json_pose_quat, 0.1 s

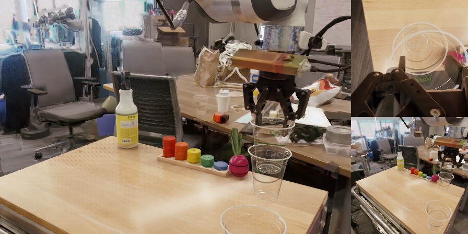R 712 -178 159, -1 0 -100, 0 100 0, 56. Camera 28 -418 384, 78 57 -27, 59 -81 0
{"arm": {"position": [0.712, -0.178, 0.159], "rotation": [0.003, 0.000, -1.000, -0.001], "gripper": 0.056}}

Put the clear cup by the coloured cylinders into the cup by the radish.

{"arm": {"position": [0.712, -0.177, 0.134], "rotation": [0.002, 0.000, -1.000, 0.000]}}
